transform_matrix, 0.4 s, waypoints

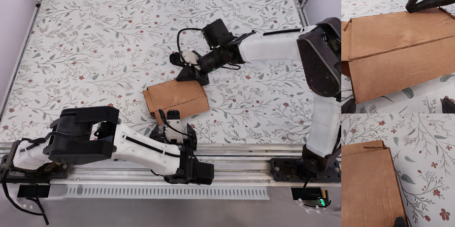R 294 -25 63, -9 76 -64, 99 12 1, 0. L 131 -4 28, 91 2 -42, 3 -100 2, 93. Camera -179 13 750, 45 -1 -90, 1 -100 2
right matrix: -0.090 0.992 -0.085 0.294 0.633 0.123 0.764 -0.025 0.769 0.015 -0.639 0.063; gripper: 0.000
left matrix: 0.419 0.027 0.908 0.131 0.031 -0.999 0.015 -0.004 0.907 0.022 -0.420 0.028; gripper: 0.093

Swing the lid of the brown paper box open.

right matrix: -0.070 0.994 -0.089 0.290 0.669 0.113 0.734 -0.027 0.740 -0.008 -0.673 0.054
left matrix: 0.423 0.026 0.906 0.129 0.003 -1.000 0.027 0.001 0.906 -0.009 -0.423 0.025; gripper: 0.092
